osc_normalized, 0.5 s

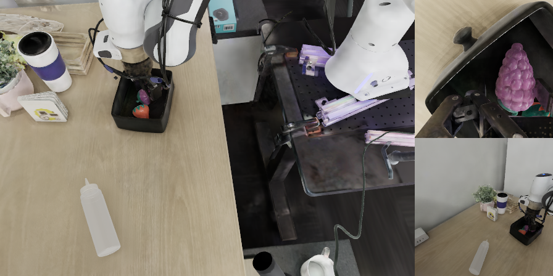R 573 -26 32, 0 0 -100, -58 82 0, 62. Camera 468 526 757, -6 -47 -88, -99 12 0

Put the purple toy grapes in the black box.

[0.001, 0.000, 0.270, 0.000, 0.000, 0.000, -0.39]
